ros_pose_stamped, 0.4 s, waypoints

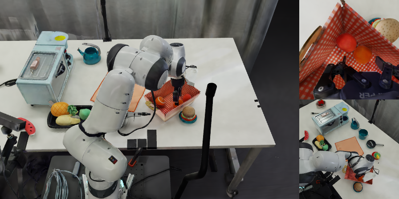R 503 -361 47, -20 -10 -97, -94 29 17, 82. Camera -450 -179 1157, 65 -1 -76, -2 -100 0
pose: {position: {x: 0.5028, y: -0.3610, z: 0.0475}, orientation: {x: 0.596, y: -0.795, z: -0.022, w: 0.111}}
gripper: {position: 0.0821}

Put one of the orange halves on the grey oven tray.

pose: {position: {x: 0.4995, y: -0.3639, z: 0.0300}, orientation: {x: 0.595, y: -0.796, z: -0.021, w: 0.111}}
gripper: {position: 0.0823}
